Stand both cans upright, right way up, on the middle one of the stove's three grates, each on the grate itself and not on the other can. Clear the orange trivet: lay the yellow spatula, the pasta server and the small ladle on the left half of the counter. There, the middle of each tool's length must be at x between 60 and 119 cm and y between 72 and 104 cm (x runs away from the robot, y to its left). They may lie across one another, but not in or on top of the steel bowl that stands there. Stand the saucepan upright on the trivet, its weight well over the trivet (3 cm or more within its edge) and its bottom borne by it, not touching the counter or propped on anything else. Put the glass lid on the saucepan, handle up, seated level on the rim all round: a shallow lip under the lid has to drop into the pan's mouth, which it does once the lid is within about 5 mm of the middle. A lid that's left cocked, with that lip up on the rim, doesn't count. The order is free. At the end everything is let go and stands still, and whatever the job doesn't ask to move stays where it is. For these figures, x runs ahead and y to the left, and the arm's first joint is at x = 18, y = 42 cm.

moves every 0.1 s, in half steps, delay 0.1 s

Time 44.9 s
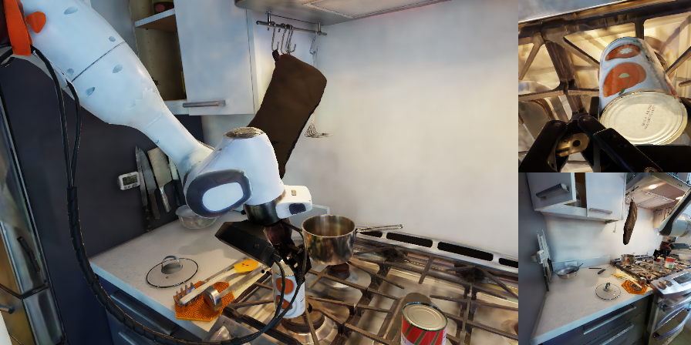C515 R510605400520596519434499575073e412475348

R603496478499506497490
R610496472498508499490
R598494479
R600494479498506499490
R603496478500506500490
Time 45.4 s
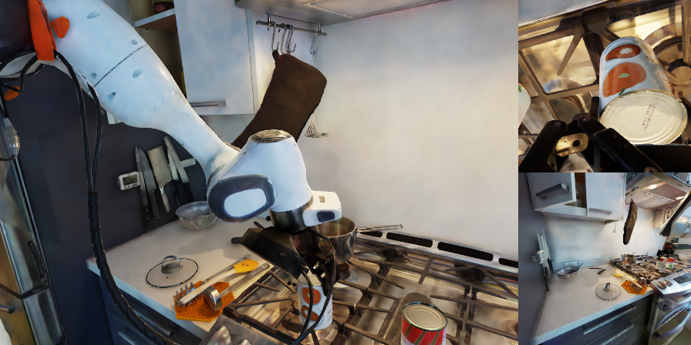C515 R523606392522596517440500580073e419478350

R607496473500506500490
R596496479
R592496481498504499490
R585498487
R579498490500502500490
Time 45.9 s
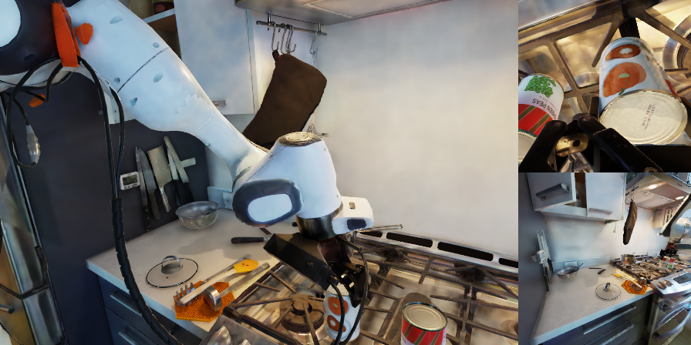C515 R536607384523596515445500584073e426481352

R570496495
R558504500500500500490
R547508508
R540512513
R537512516
